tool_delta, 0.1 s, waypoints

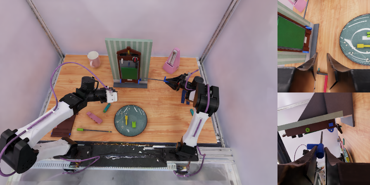R 210 798 558, -83 7 55, -8 97 -23, 14. L -110 706 400, 83 45 33, 8 50 -86, 20. Camera 917, 2 86 50, 100 -2 0

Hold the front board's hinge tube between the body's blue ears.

R504533507508495473486 L470508449501475470501
